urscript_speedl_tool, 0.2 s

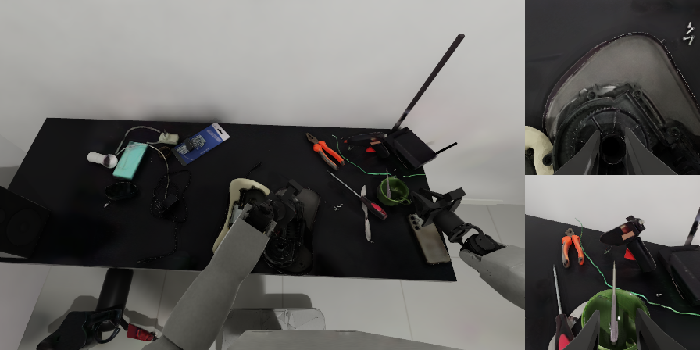R 483 732 329, -33 29 90, 94 0 35, 27. L 86 809 317, 45 76 46, 71 0 -70, 20. Base. Camera 893, 0 88 47, 100 0 0

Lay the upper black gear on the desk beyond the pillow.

speedl(in_tool([0.000, 0.000, 0.000, 0.00, 0.00, 0.00]), a=5) # right
rq_move(177) # right
speedl(in_tool([0.074, 0.027, -0.088, -0.08, -0.02, -0.02]), a=5) # left
rq_move(255) # left
set_base([0.000, 0.000, 0.00])
